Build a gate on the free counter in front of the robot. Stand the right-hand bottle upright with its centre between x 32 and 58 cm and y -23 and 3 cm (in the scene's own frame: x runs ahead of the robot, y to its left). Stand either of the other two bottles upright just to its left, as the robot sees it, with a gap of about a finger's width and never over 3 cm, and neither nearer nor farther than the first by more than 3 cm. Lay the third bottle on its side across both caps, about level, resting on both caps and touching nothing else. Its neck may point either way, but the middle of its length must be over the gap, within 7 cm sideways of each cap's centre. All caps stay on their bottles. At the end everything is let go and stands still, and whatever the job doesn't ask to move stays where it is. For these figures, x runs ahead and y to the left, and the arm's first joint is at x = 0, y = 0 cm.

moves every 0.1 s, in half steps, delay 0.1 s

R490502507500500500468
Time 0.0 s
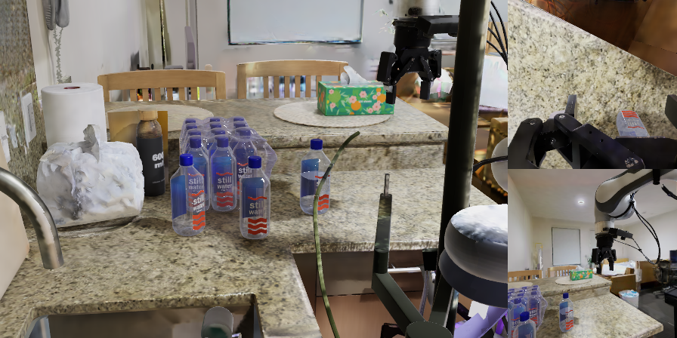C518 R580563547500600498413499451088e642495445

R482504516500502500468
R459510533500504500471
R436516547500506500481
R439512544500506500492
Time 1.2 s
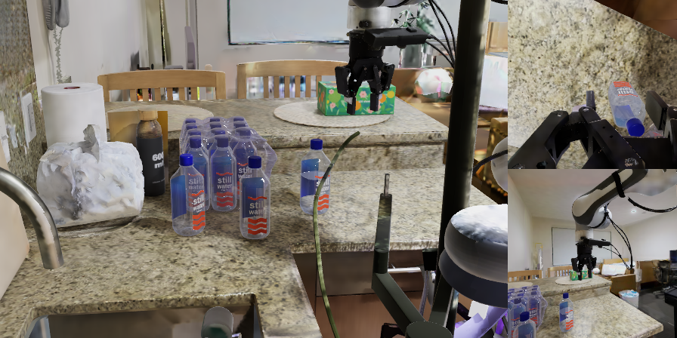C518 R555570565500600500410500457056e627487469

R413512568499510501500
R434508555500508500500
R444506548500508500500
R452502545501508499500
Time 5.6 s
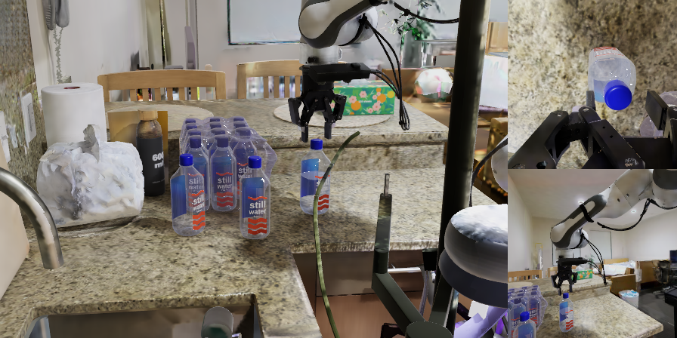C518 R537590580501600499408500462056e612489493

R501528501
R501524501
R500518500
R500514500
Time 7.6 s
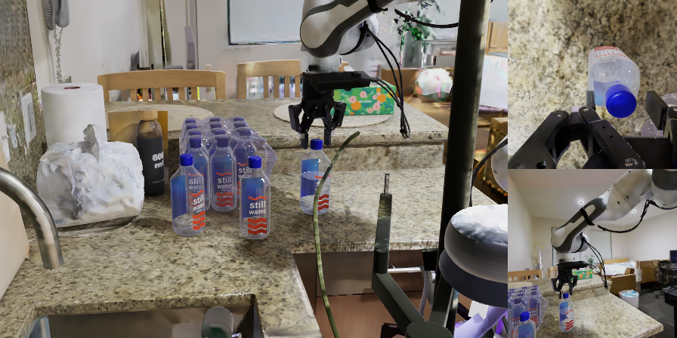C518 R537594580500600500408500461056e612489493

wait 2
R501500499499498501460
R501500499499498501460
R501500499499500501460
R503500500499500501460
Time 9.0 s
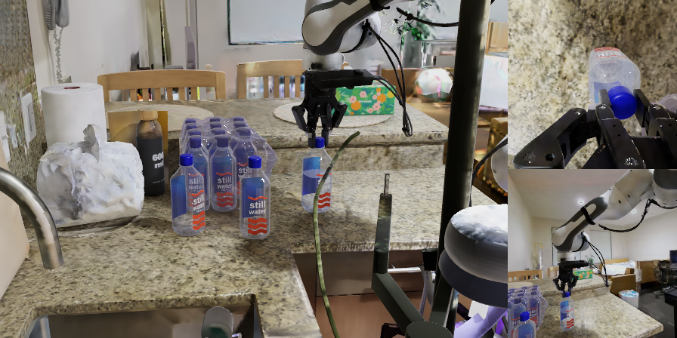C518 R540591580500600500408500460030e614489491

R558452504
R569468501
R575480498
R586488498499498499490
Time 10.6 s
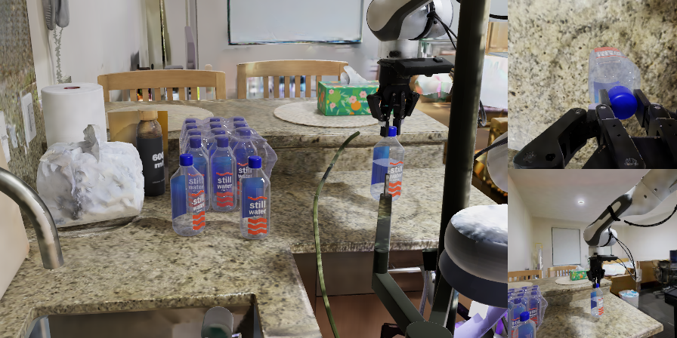C518 R584587583499600499410499457030e626487476

R571484505
R576486505
R581488507
R585488508501496496490
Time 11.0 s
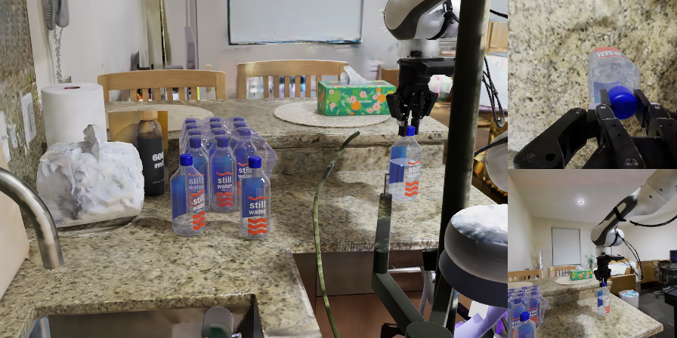C518 R595587584498600499410498457030e628487474

R566488507
R558496507
R548502506501496496490
R544506507503496494490
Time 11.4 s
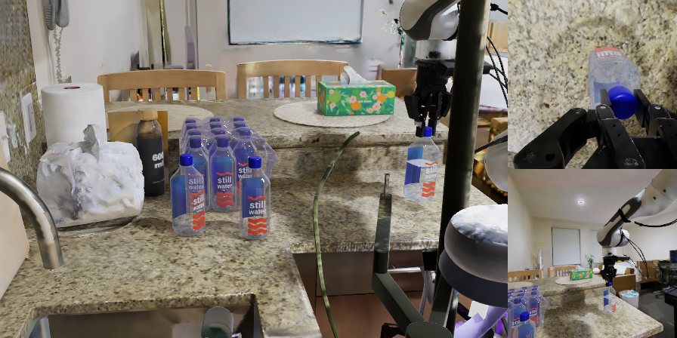C518 R604589584498600498410497456030e629487472

R538502510504498496490
R527504513504498496490
R518506516506498497490
R513508516506498497490
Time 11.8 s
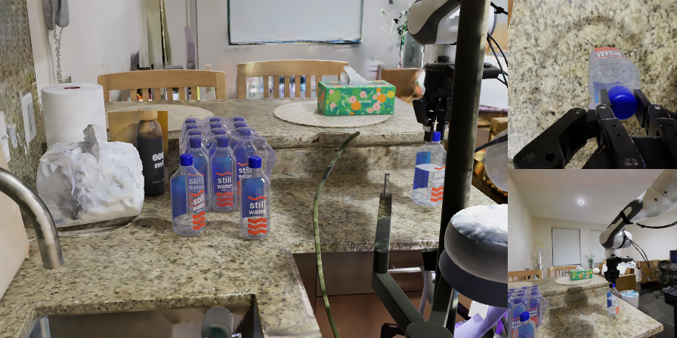C518 R608591583498600497411497455030e630487472

R511510517506498494490
R511508517504500496490
R510508518504500496490
R509510520504500496490
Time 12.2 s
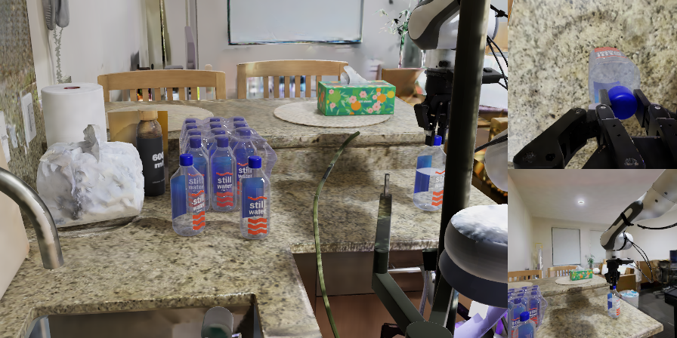C518 R608594583498600498411497455030e630487472

R509506520504500496490
R509502523504500496490
R509500523504500496490
R507500521504500496490
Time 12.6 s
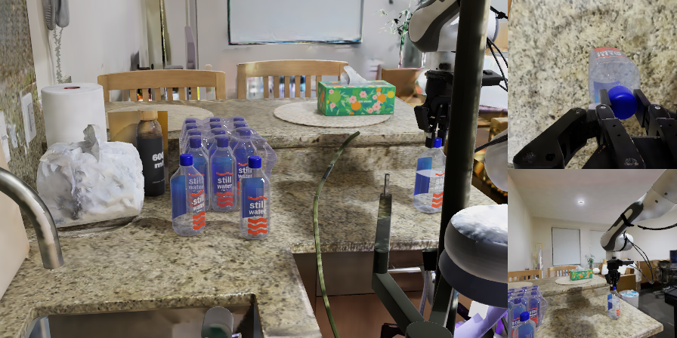C518 R608594583498600498411497455030e630487473

R509500520
R509500520
R507500518
R506500514
R501500510
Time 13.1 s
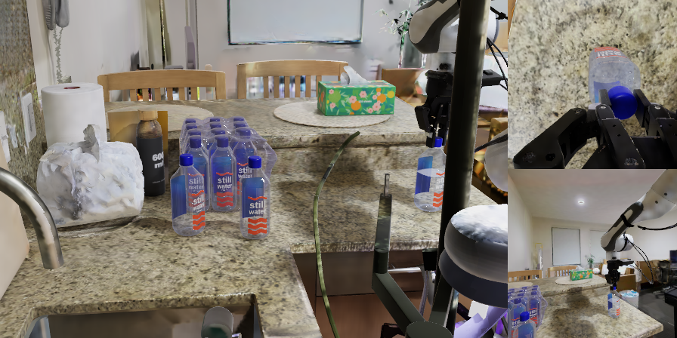C518 R609594584499600500411499454030e630487473

R500500508
R499500504
hold
hold
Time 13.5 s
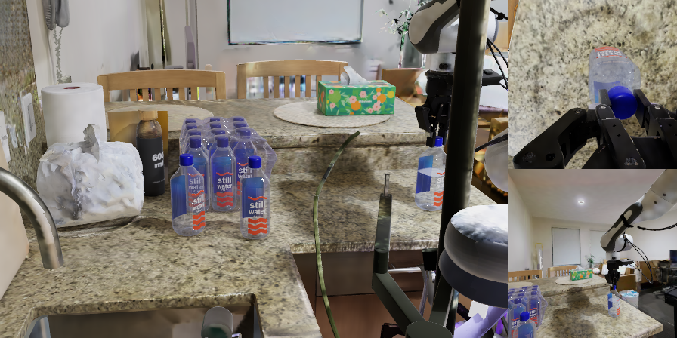C518 R610594586500600500411500454030e629487474

hold
hold
hold
hold
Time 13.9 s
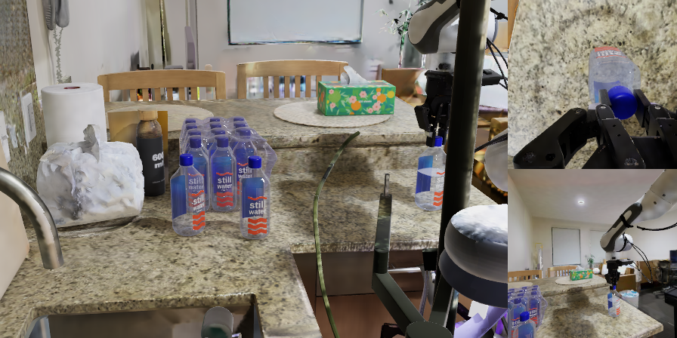C518 R610594586500600500411500455030e629487474

hold
hold
R499500499500500500522
R499498499500500500522
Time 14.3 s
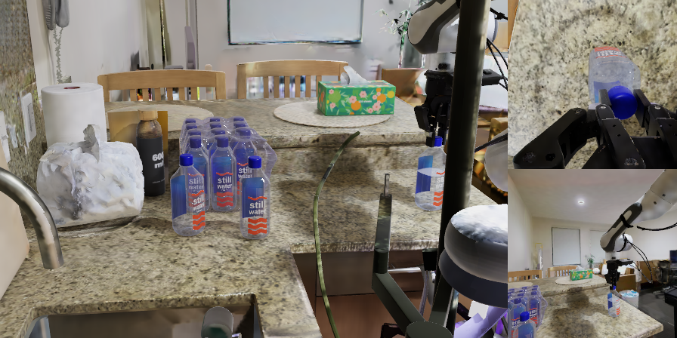C518 R610594586500600500411500455030e629487474

R499490499500500500522
R500480497500500500513
R499456496
R494436492
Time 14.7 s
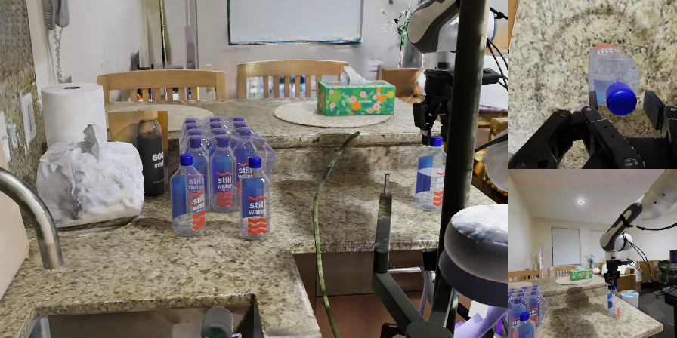C518 R609593586500600501411500455051e629487474

R474424483
R456422473499502501500
R433440462499504501500
R416460456497506500500
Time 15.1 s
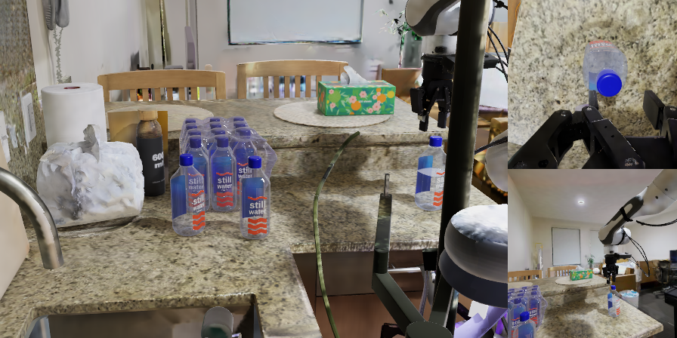C518 R605583585500600500410500456051e630487471

R415478455497506500500
R411488454499506501500
R408492454497508503500
R409494452497508503500
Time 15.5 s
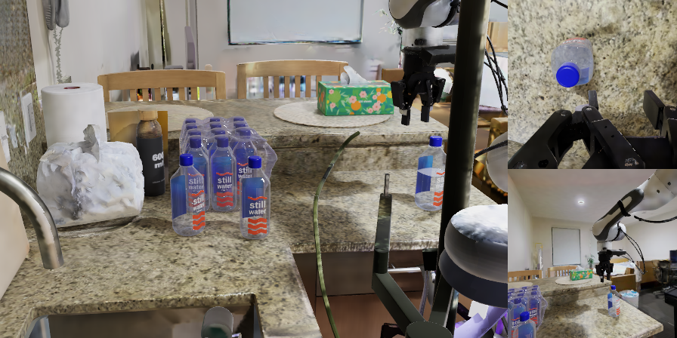C518 R590580580501600501409502459051e629487469

R408494451497508503500
R408492451497508503500
R408490451499508504500
R408490454497508503500
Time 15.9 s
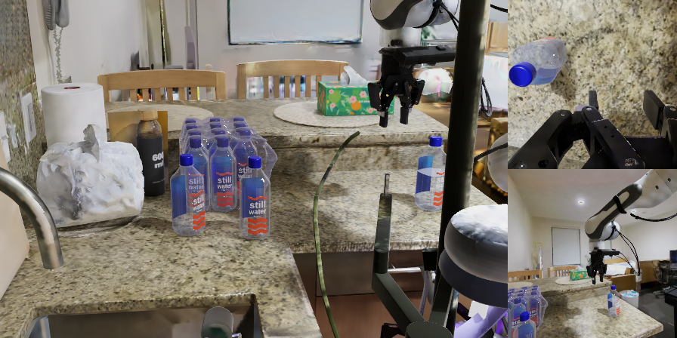C518 R576580575501600501407502462051e628487468

R408492454497508503500
R409494455496508504500
R407496455494508503500
R407498458494508503500
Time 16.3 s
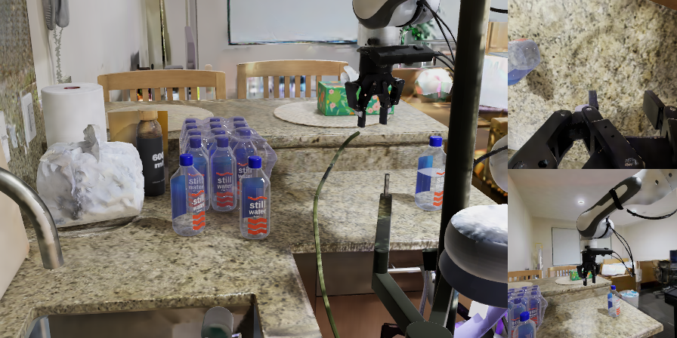C518 R564578569501600502406501465051e627487468

R405500459494508503500
R404500461494508503500
R404500461493508501500
R404500464494508500500
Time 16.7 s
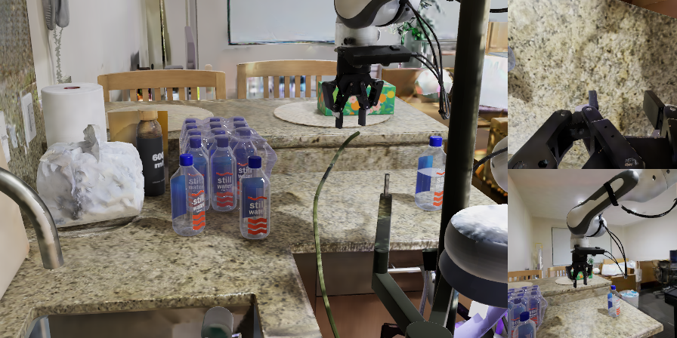C518 R551578564500600502405501468051e625487470

R402500462493508501500
R404500461493508501500
R404500461493508501500
R404500461493508501500
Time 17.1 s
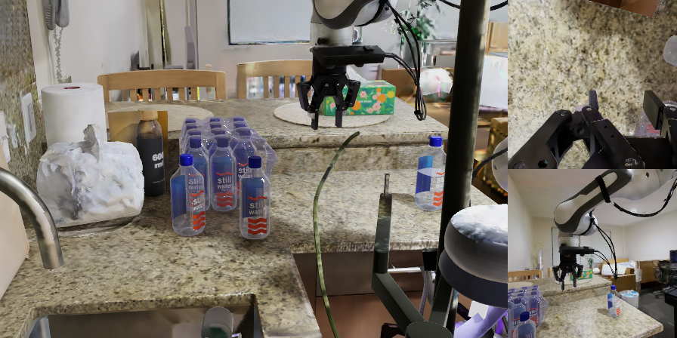C518 R535577559500600503404501472051e620487474

R404500461493508501500
R405502462493508499500
R405502462493508499500
R407502463494508497500
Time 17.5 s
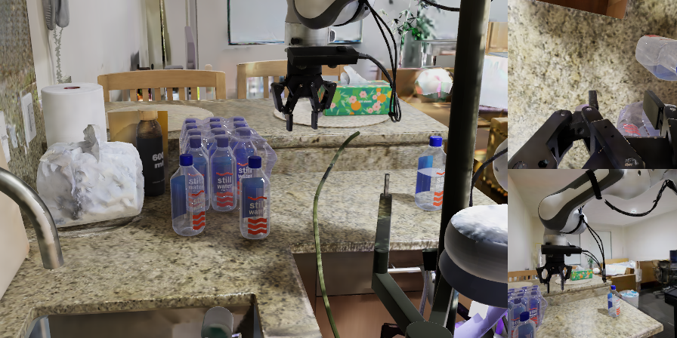C518 R523577553499600502403499476051e617487478

R414500468494508497500
R436502476494506497500
R446500480496504499500
R455500486
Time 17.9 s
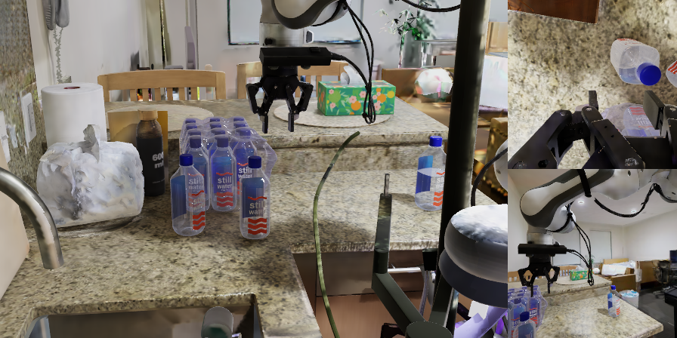C518 R511577549498600501402499479051e612488483

R459500485497502497500
R463500483
R467502485
R475502486496502496500
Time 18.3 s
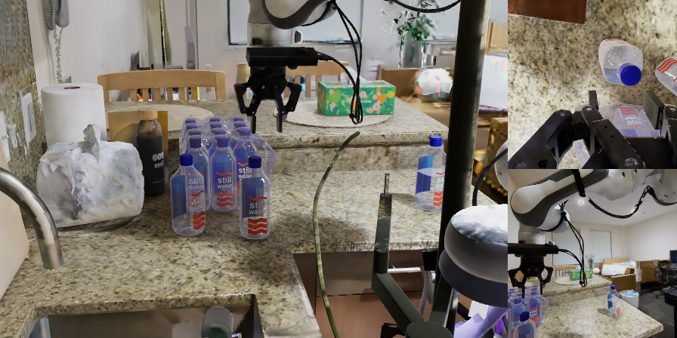C518 R506576548498600501402499480051e610489486

R479502487
R480500489
R480500489
R480500489
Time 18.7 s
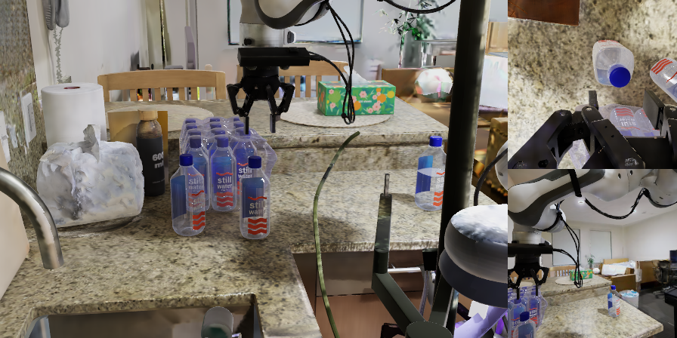C518 R502576547499600501402499481051e608489488

R486502489
R491502492
R497502492
R500500494
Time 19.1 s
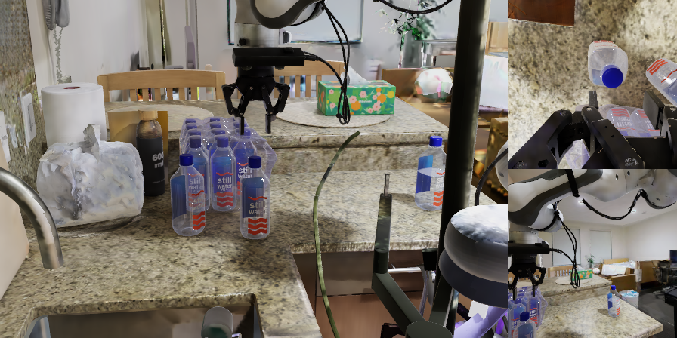C518 R501576546499600501402499481051e607490489

R501500493
R501500493
R500500494
hold
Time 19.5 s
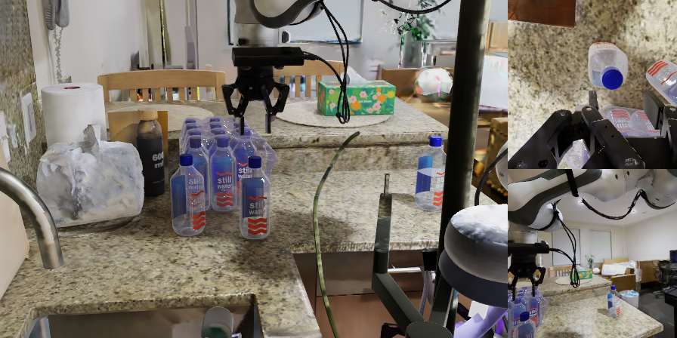C518 R501576545500600500402500481051e606490489

hold
hold
hold
hold
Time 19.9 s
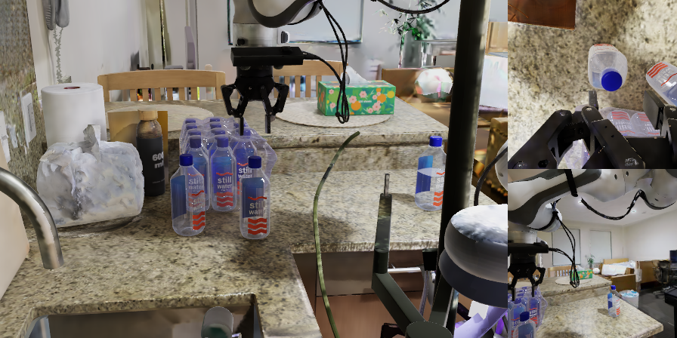C518 R501576545500600499402500481051e606490489

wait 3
R500508500501502501500
R500516500
R501534499
R501552499501504501500
R500566500
